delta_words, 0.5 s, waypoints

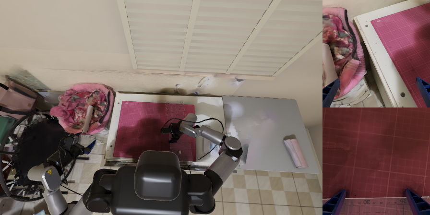R 77 1166 280, -38 93 -3, -8 0 100, 81. L -436 948 211, 35 59 73, 91 -1 -42, 102. Camera 1178, 1 92 40, 100 -1 0

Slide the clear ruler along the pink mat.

R right 10 up 30 near 25 tipnear 1 cw 5 tipleft 7 close 34
